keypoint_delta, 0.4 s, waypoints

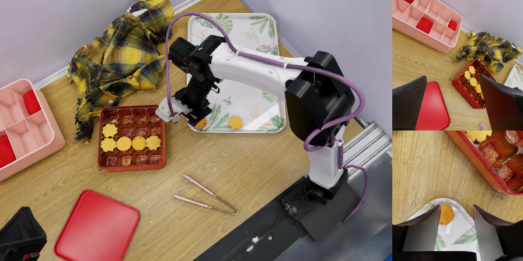R -32 691 251, -41 79 -46, -78 -4 62, 52. L -323 462 -37, -58 27 77, 60 -50 63, 84. Camera 752, -1 96 29, 100 1 0

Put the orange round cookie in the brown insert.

R532517509502491491508499484 L500500500500500500500500500
